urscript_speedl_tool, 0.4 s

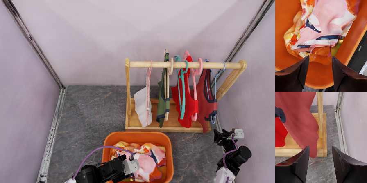R 480 969 334, -1 14 99, 100 2 1, 45. L -62 941 133, 56 76 33, 38 13 -92, 45. Camera 1178, 1 85 52, 100 -1 0

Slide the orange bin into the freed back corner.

speedl(in_tool([-0.003, 0.000, -0.001, 0.00, -0.01, 0.00]), a=5) # right
rq_move(119) # right
speedl(in_tool([-0.005, 0.115, 0.035, -0.44, -0.26, 0.43]), a=5) # left
rq_move(135) # left
